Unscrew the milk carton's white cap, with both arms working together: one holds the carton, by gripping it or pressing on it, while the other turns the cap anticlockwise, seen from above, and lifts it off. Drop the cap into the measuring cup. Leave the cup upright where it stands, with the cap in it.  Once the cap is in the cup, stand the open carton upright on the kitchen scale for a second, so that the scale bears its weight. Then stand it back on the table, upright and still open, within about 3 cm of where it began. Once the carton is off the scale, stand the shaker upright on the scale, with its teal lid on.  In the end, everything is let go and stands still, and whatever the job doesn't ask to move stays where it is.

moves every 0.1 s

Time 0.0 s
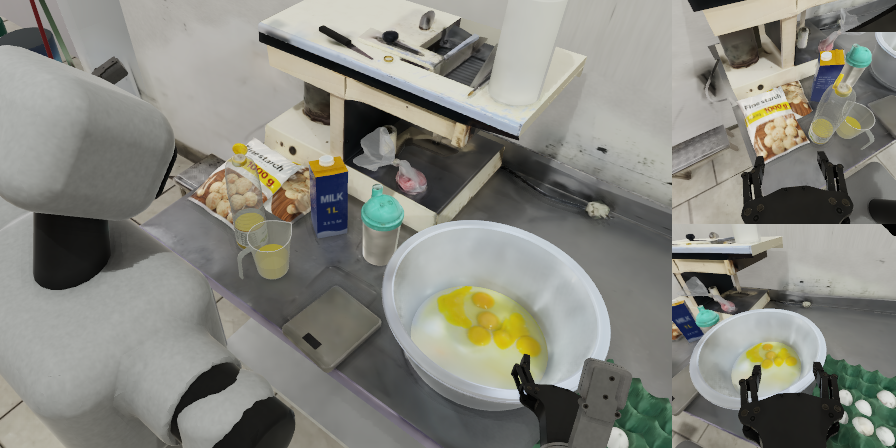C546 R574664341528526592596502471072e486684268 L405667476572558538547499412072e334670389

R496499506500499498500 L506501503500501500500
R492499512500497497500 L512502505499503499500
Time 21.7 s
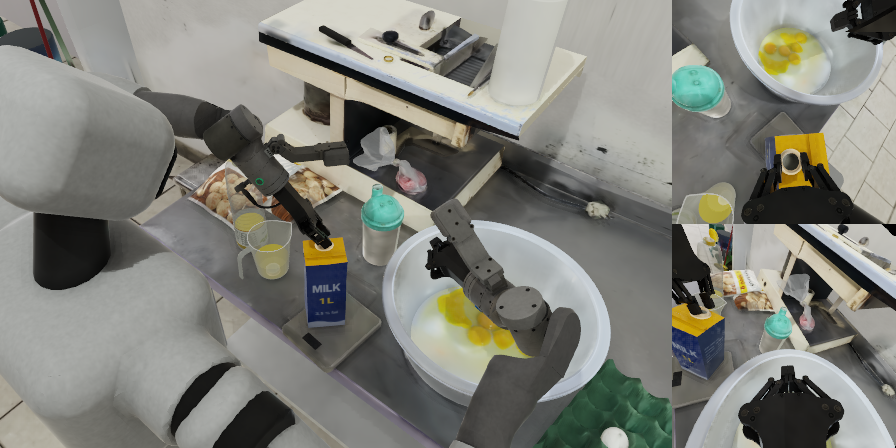C546 R540667402470537588583464543000e523667277 L495678412557581487511477403026e382623444

L504489553500496498490e488507499
L503492553499495498490
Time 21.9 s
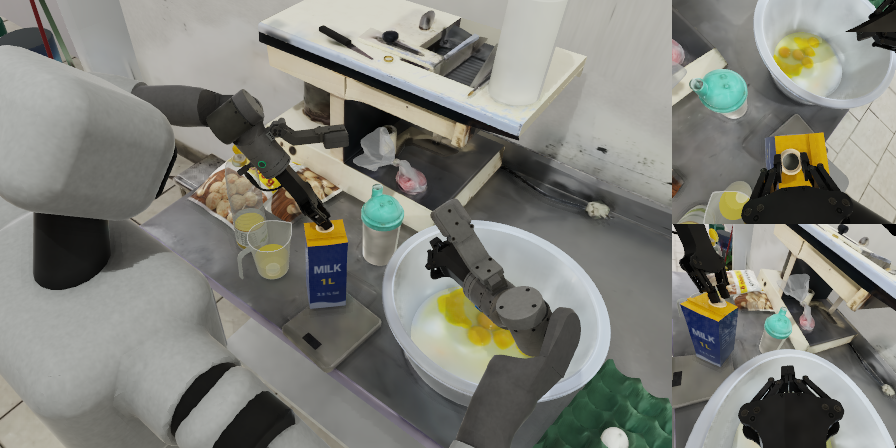C546 R540667402470537588583464543000e523667277 L495677425558581489514478404026e379625444

L503493552499495498490
L503494552499495498490
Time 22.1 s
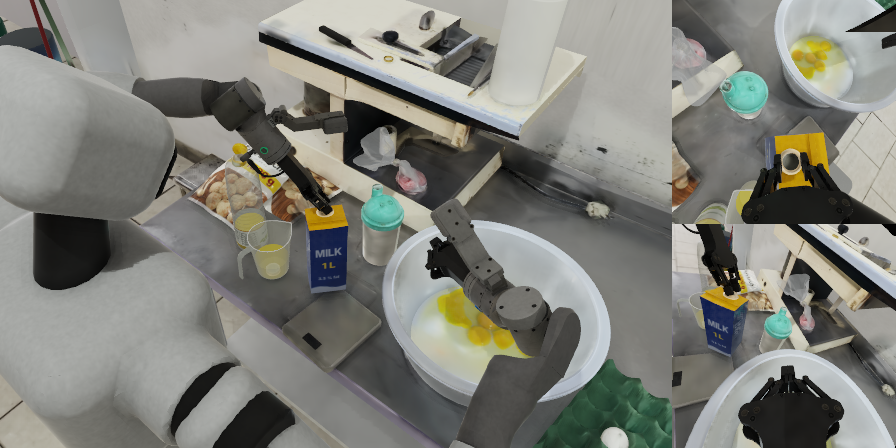C546 R540667402470537588583464543000e523667277 L495678436558581491516477404026e378625444

L503495552499495498490
L503495552499496498490
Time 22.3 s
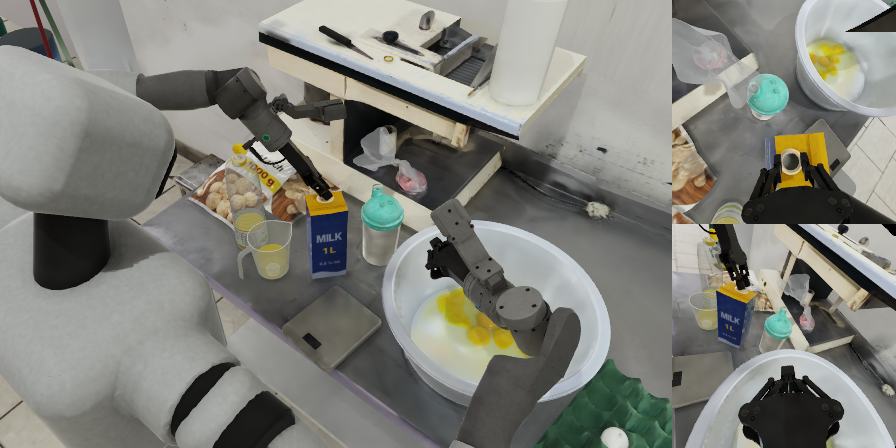C546 R540667402470537588583464543000e523667277 L495678444558581492519477404026e378626444

L503496552499496498490
L504496551499496498490e508490501
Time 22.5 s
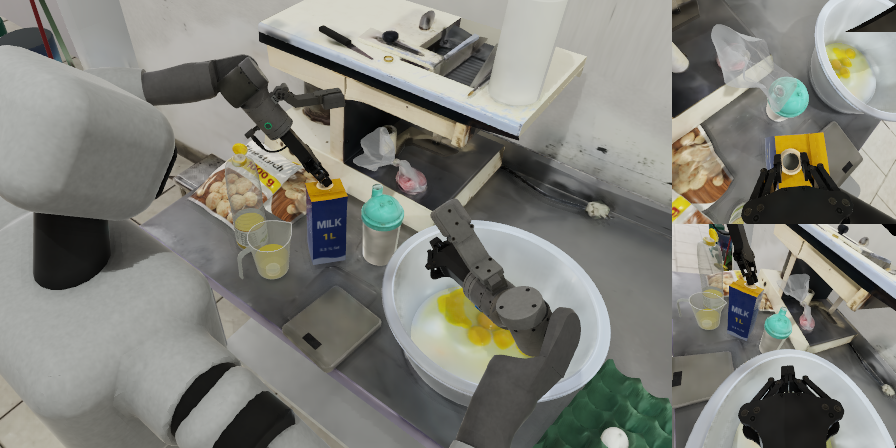C546 R540667402470537588583464543000e523667277 L494679457558581493521477405026e380626444

L504497550499496498490e510488501
L504497551501496498490
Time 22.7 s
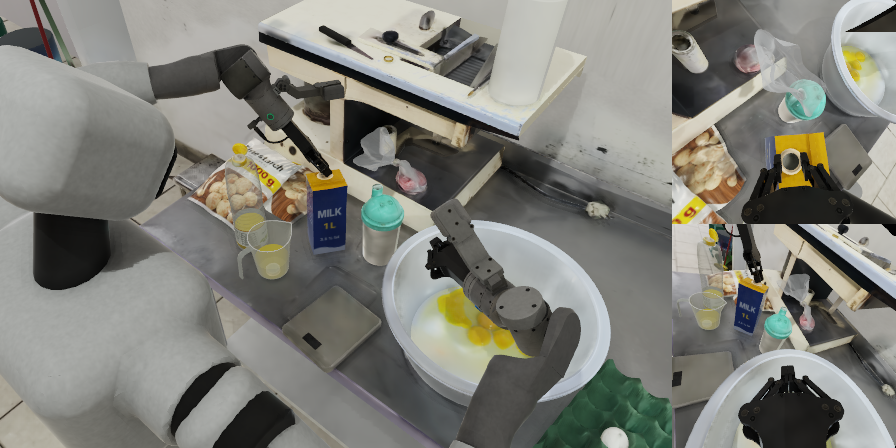C546 R540667402470537588583464543000e523667277 L494681467558581494523477406026e382624444

L504498550501496497490
L504501534500497497490
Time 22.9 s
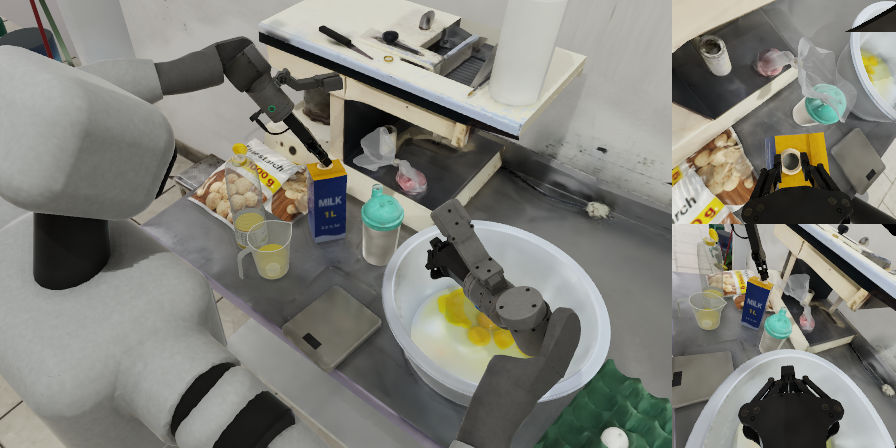C546 R540667402470537588583464543000e523667277 L494682475558581496525477406026e384623444

L504503521499498498490
L505503508
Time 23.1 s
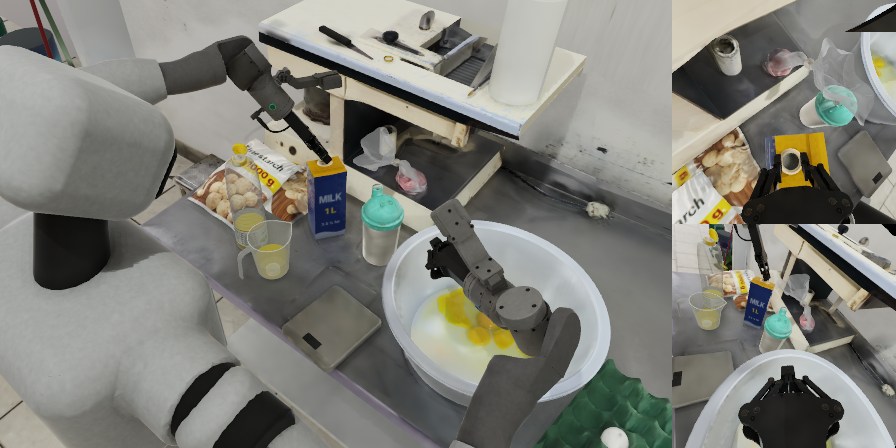C546 R540667402470537588583464543000e523667277 L494684480558581497527477407026e387623444

L505502502
L505500500
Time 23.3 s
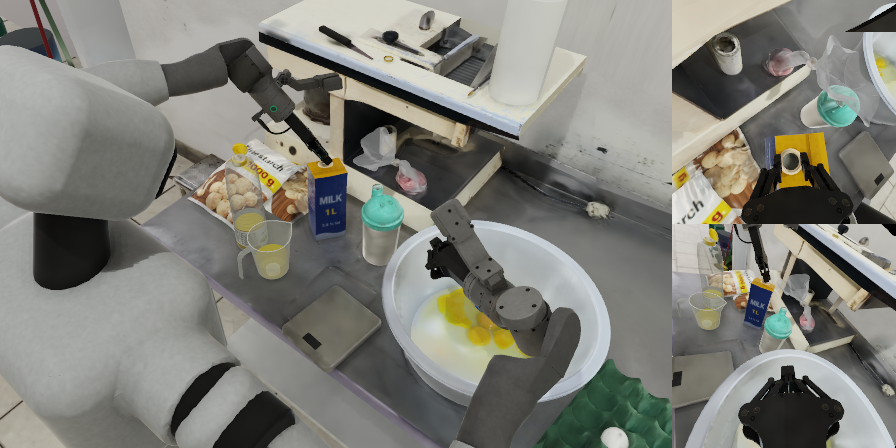C546 R540667402470537588583464543000e523667277 L494685480559581496527476407026e387624444

L504501500e499494500
L503500500e499494500
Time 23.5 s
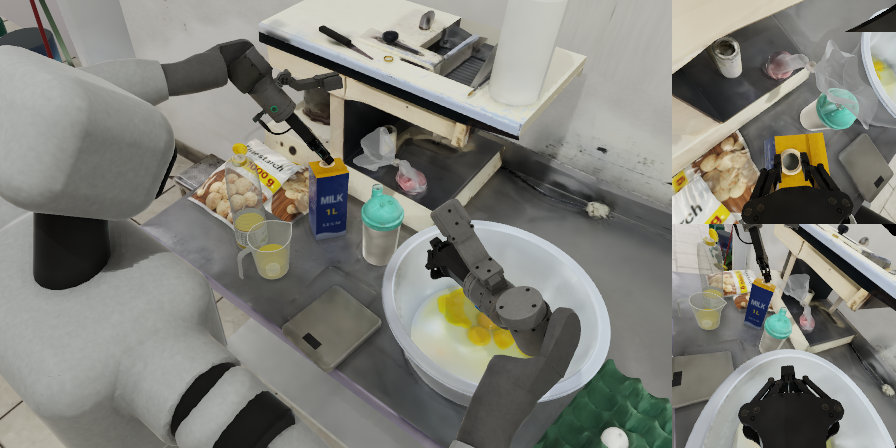C546 R540667402470537588583464543000e523667277 L495685480560580496526476407026e387623444

hold
hold
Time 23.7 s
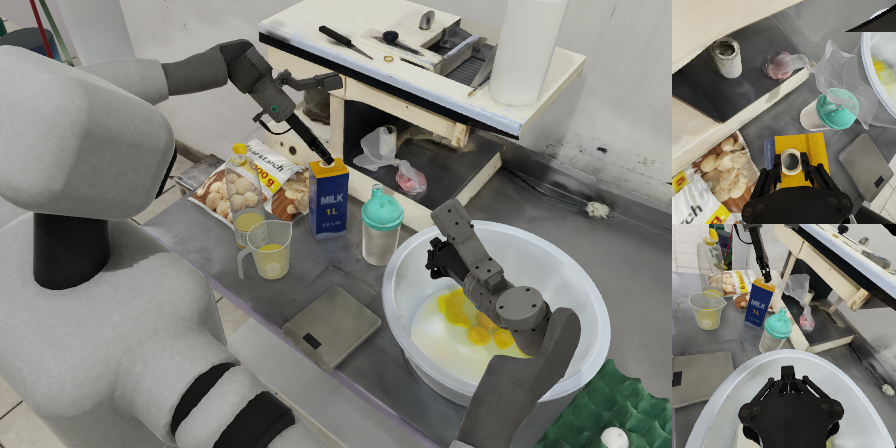C546 R540667402470537588583464543000e523667277 L495685480560580496526476407026e387623444

hold
L501500499500500500521
L501500499500500500521
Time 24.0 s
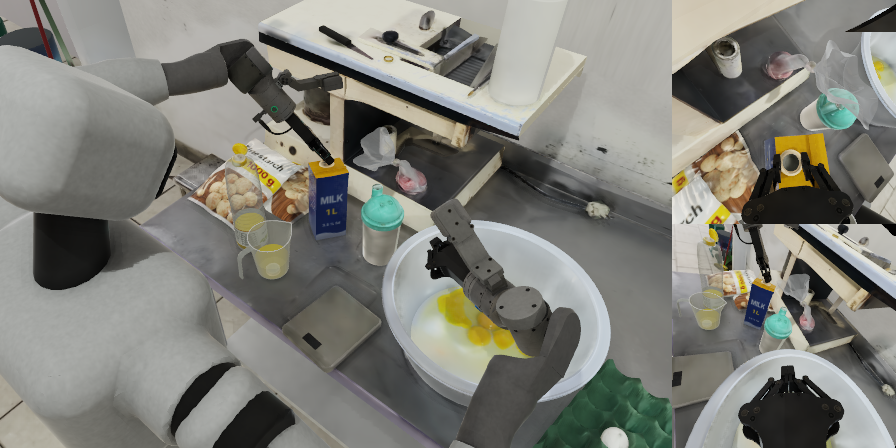C546 R540667402470537588583464543000e523667277 L495685480560580496526476407028e387623444

L500500499500500500518
hold
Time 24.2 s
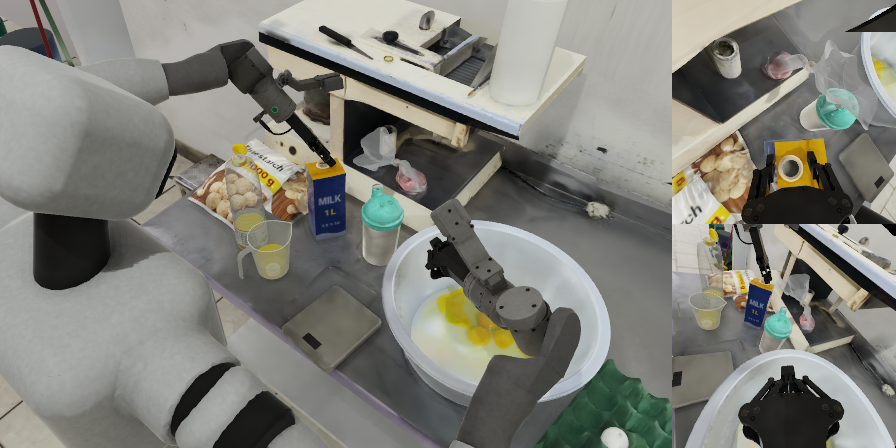C546 R540667402470537588583464543000e523667277 L495685480560580496526476407045e387623444

hold
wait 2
R498501506499500501514 L500496501
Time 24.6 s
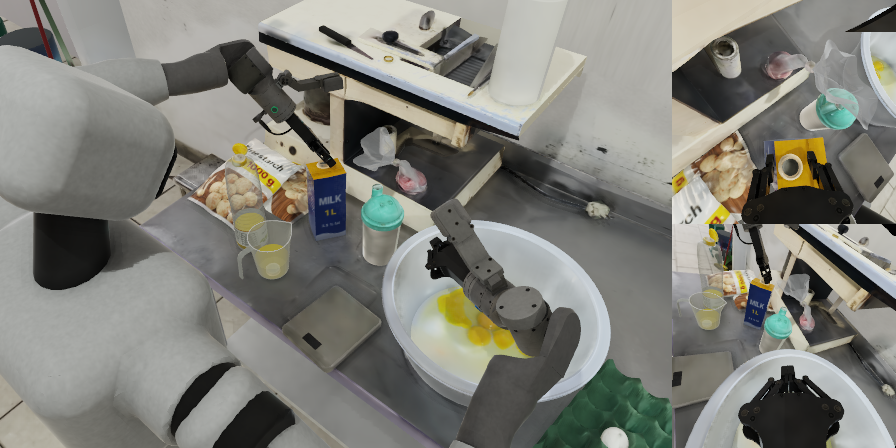C546 R540667403470537588583464543001e524667277 L495685480560580496526476407046e387622444

R496503512497500502507 L500492502
R492506526494499503511 L498480504
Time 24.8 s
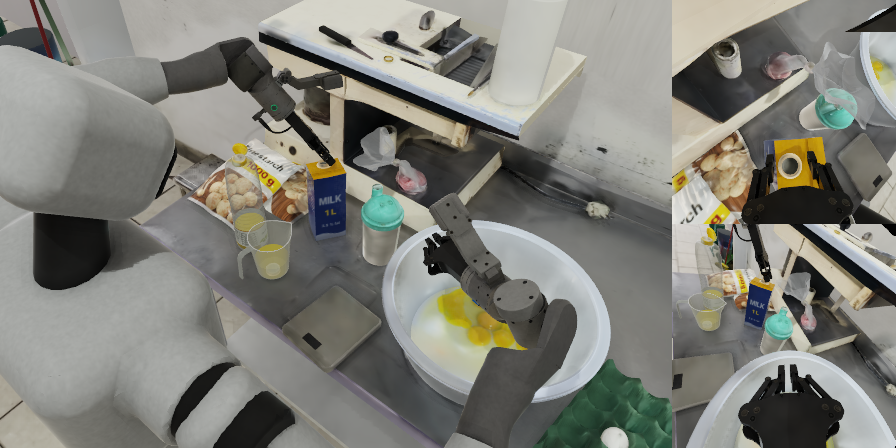C546 R539668406470540587584467544008e525667281 L495683480560580496526475407046e387622444

R488508537491499504506 L496470506
R484509549489498505517 L483461504
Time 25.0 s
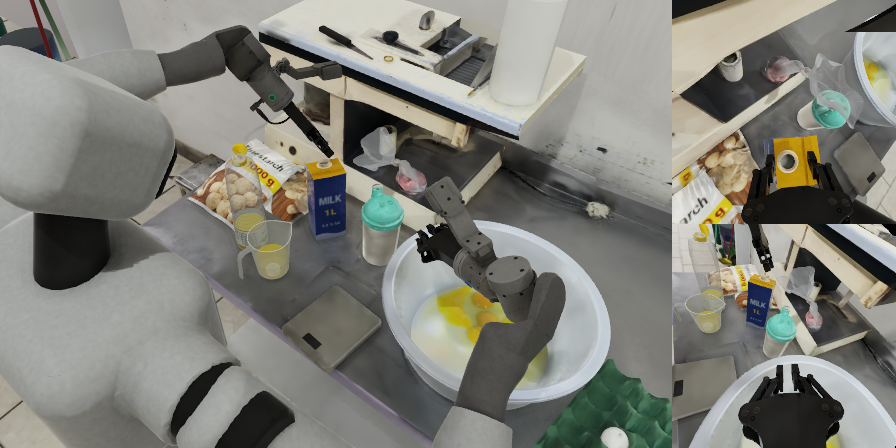C546 R537670412469544584584472546012e527667286 L494679481560580495526475407046e387620444

R481510557488497506513 L470457500
R480509561488498505518 L466463495
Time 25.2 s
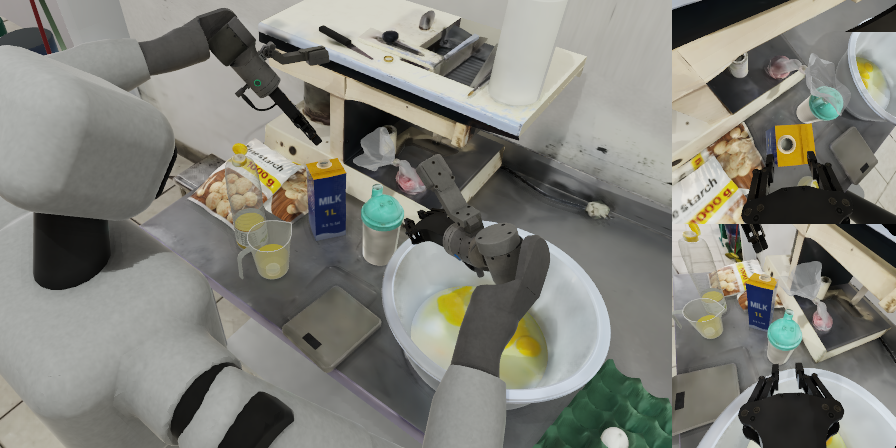C546 R533674426465552578585482550026e530666303 L486669481560580496527476407046e379616443

R480508561488498505512e508480568 L467471491
R479508561489498505517e502477566 L477483493e474487494
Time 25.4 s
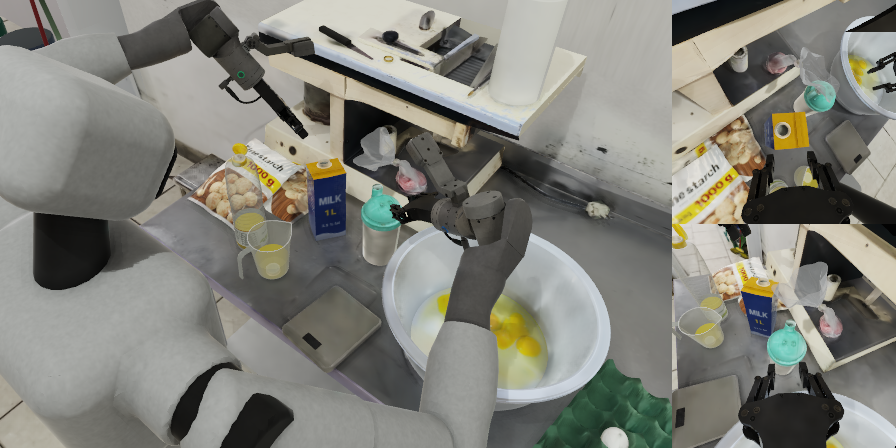C546 R529677438462557573585490552036e531662317 L480665479560580496526475407046e373614442

R480510560490499503512 L487489497e485487495
R480509551492500502507 L494496499
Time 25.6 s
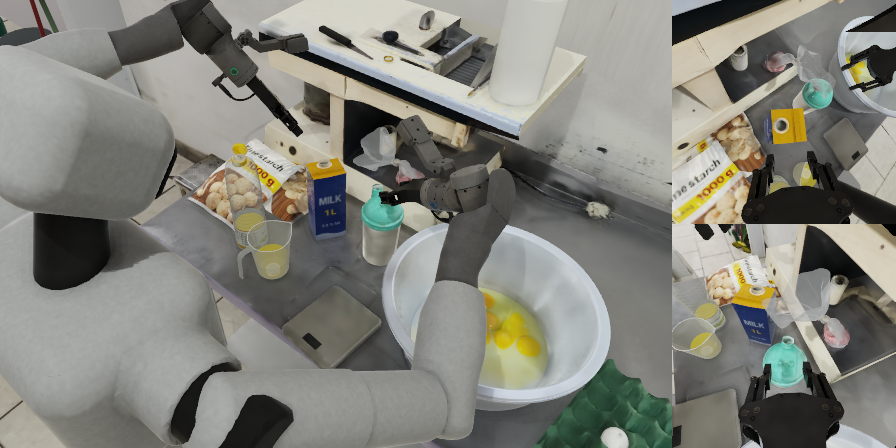C546 R525679450460561569585496553044e530658329 L478663478560580496526476407046e371612442

R482508543493501502500 L498498500
R488506530495501501500
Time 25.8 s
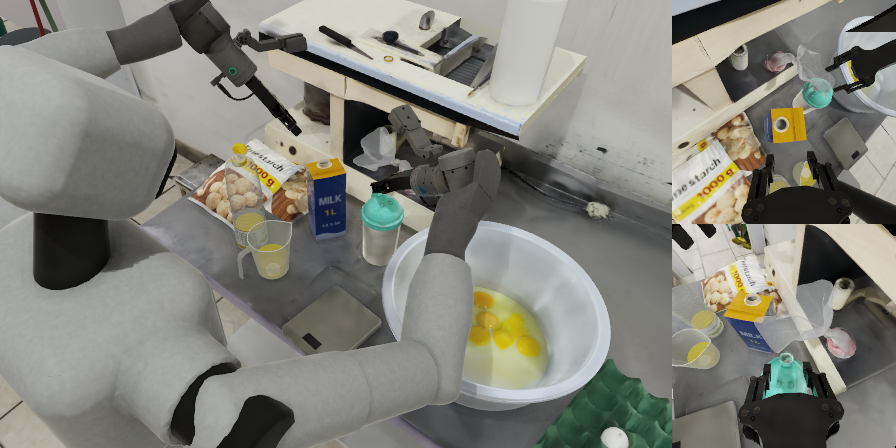C546 R522680458460563566585499552045e527654338 L477663478560580496526476407046e370612441

R491503519 Le499490498
R497501509 Le499490498
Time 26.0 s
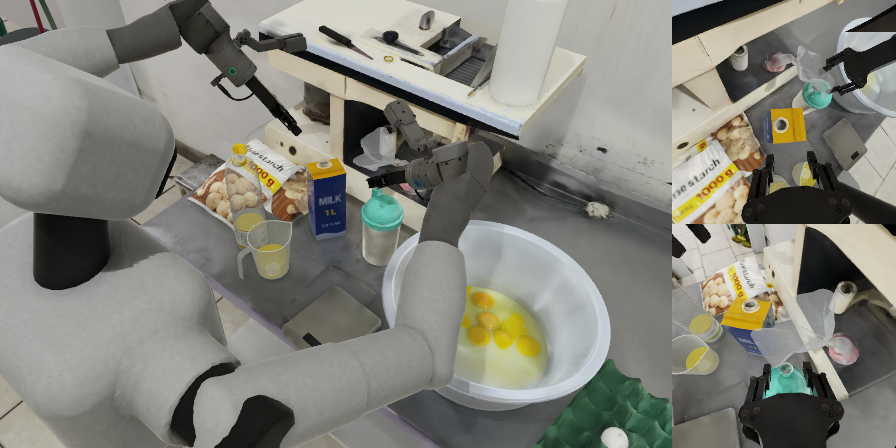C546 R520681461460564566585500552045e525653341 L477663478560580496526475407046e370610441

R498501503
hold
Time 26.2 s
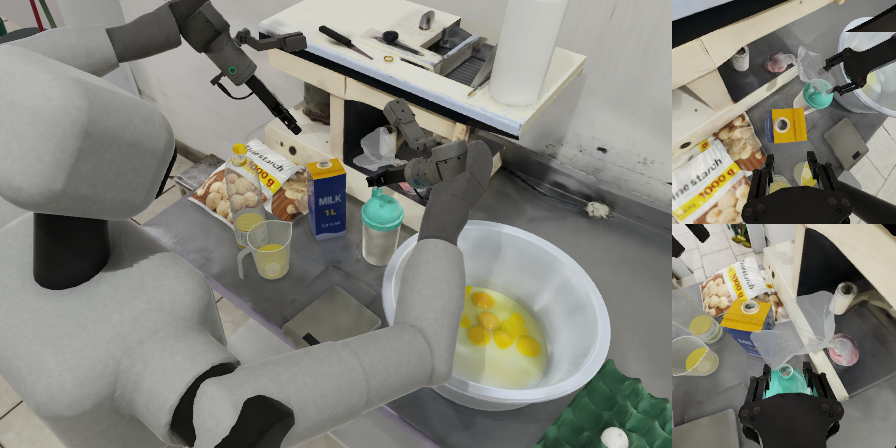C546 R520681461460564566585500552045e525652342 L477662478560580497526476407046e370610441

hold
hold
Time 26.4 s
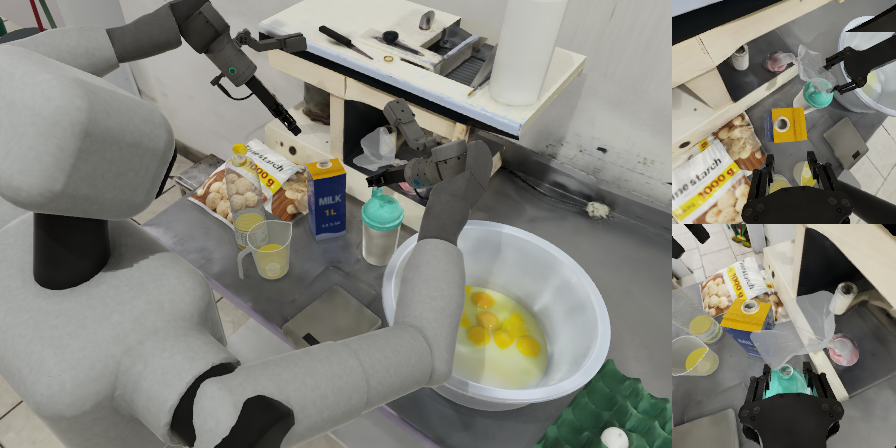C546 R520681461460564566585500552045e525652342 L477663478560580496526476407046e370610441

hold
hold
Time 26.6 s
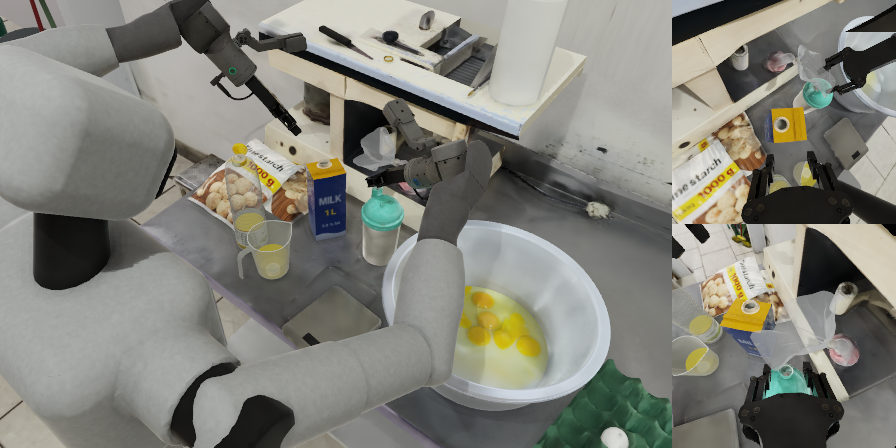C546 R520681461460564566585500552045e525652342 L477663478560580496526476407046e370610441

hold
hold
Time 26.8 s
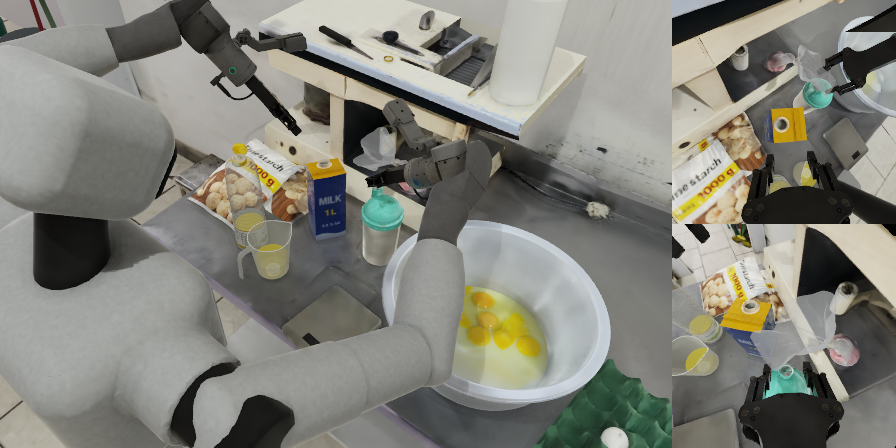C546 R520681461460564566585500552045e525652342 L477663478560580496526476407046e370610441

R500502500
R500504501
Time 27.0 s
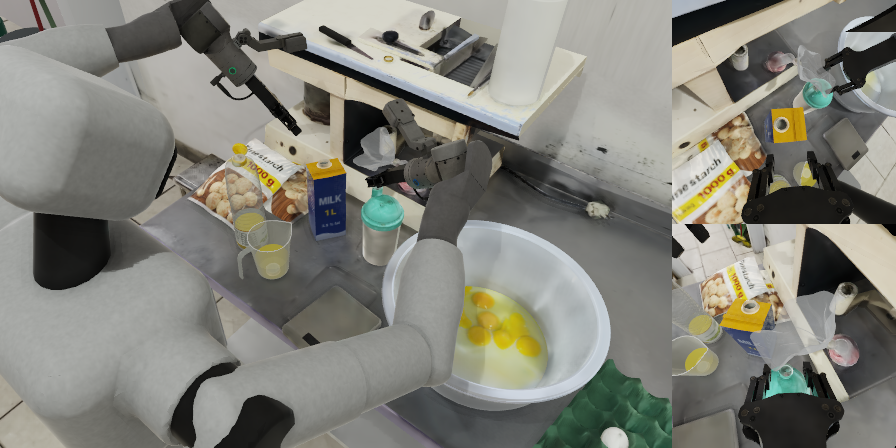C546 R520681461460564566585499552045e525652342 L477663478560580496526476407046e370609441

R498509501
R497512501
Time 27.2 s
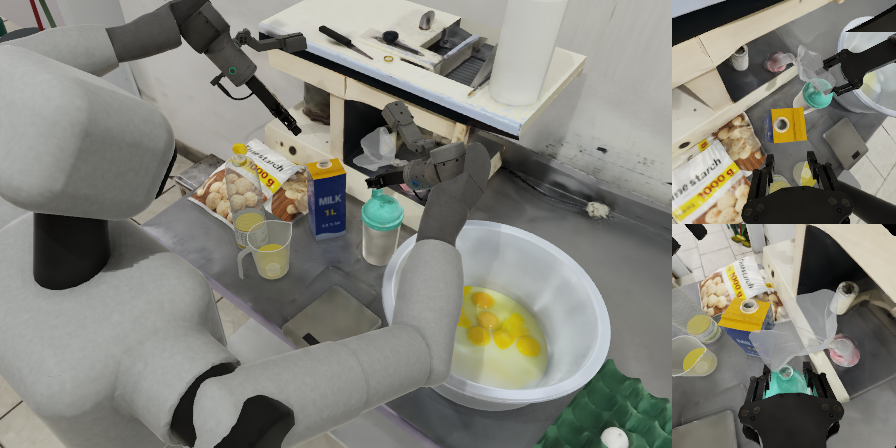C546 R520683462460564566585499552045e524653342 L477663478560580496526476407046e370609441

R497516501
R498519502
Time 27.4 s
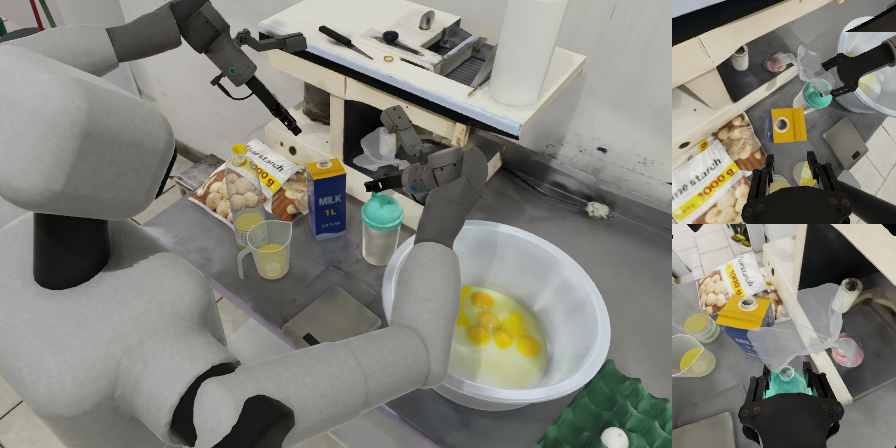C546 R519686462460564566585499552045e524654342 L477663478560580496526476407046e370609441

R498516501
R499512499
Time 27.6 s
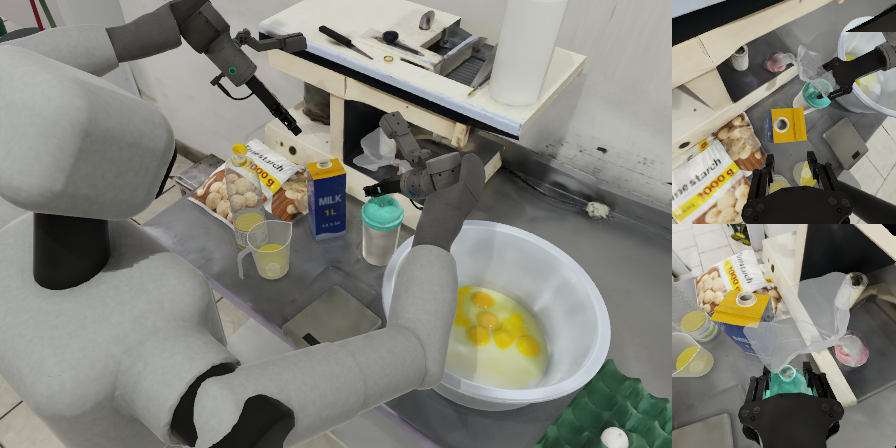C546 R519689462460564566585499552045e523655342 L477663478560580496526476407046e370609441

R500507499
R500505499
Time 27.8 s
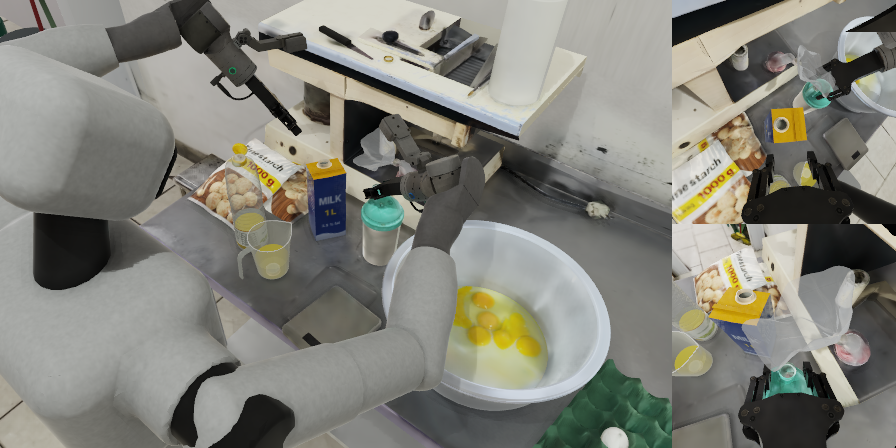C546 R519690462460564566585499552045e523655342 L477663478560580496526476407046e370609441

R499503500
hold
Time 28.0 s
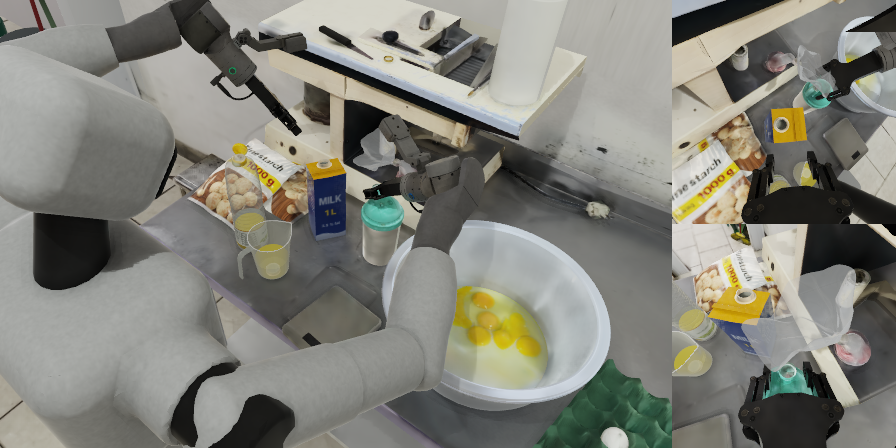C546 R519690462460564566585499552045e523655342 L477663478560580496526476407046e370609441

R500501500499500500460e503496499
R500501499499500500460e503496499
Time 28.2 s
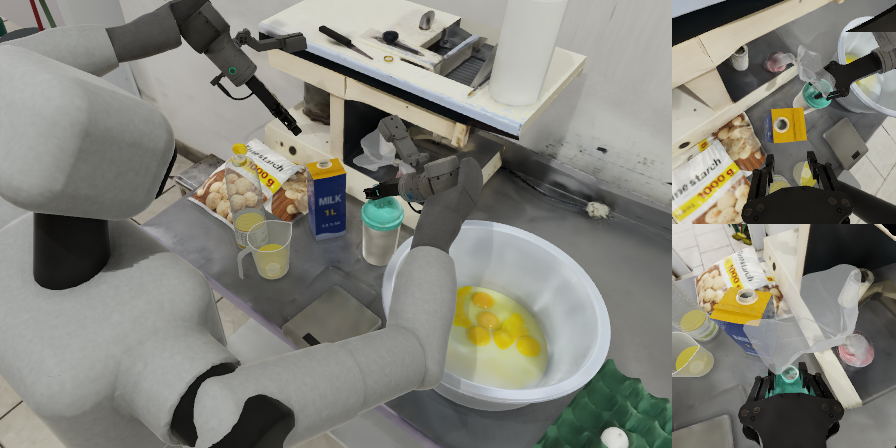C546 R519691462460564565585500552028e523655342 L477663478560580496526476407046e370609441

R503500499500500500467
R501500500500500501478
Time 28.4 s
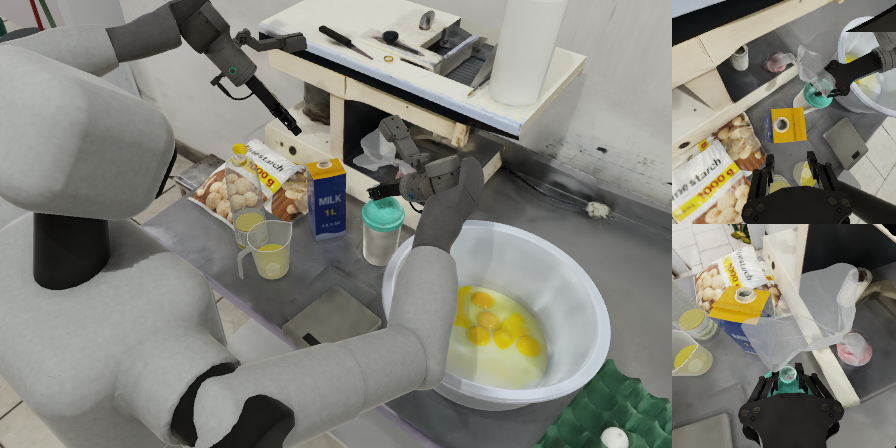C546 R519691462460564565585500552023e523655342 L477663478560580496526476407046e370609441

R500500500500500500478
R500500500500500500478
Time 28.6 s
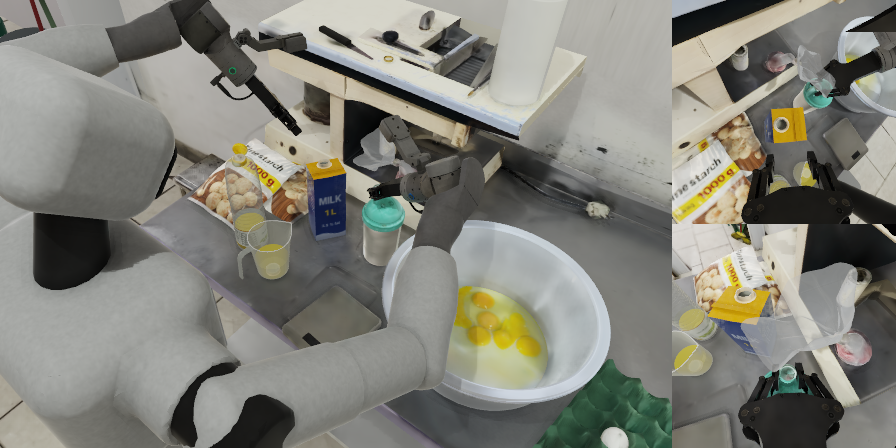C546 R519691462460564565585500552023e523655342 L477663478560580496526476407046e370609441

R499497500
R500494500
